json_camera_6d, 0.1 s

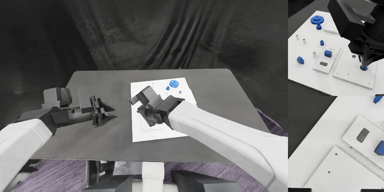R 35 127 514, -25 22 94, 76 -57 33, 13. L -137 79 453, 82 -12 56, 45 74 -50, 35. Camera 547, -4 -54 -84
{"right": {"position": [0.035, 0.127, 0.514], "rotation": [-0.608, -0.794, 0.024, 0.755, -0.569, 0.327], "gripper": 0.013}, "left": {"position": [-0.137, 0.079, 0.453], "rotation": [0.351, -0.661, -0.663, 0.450, 0.740, -0.499], "gripper": 0.035}}

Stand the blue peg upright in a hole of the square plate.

{"right": {"position": [0.033, 0.132, 0.525], "rotation": [-0.613, -0.789, 0.046, 0.754, -0.566, 0.334], "gripper": 0.000}, "left": {"position": [-0.137, 0.079, 0.453], "rotation": [0.349, -0.661, -0.665, 0.449, 0.740, -0.500], "gripper": 0.035}}
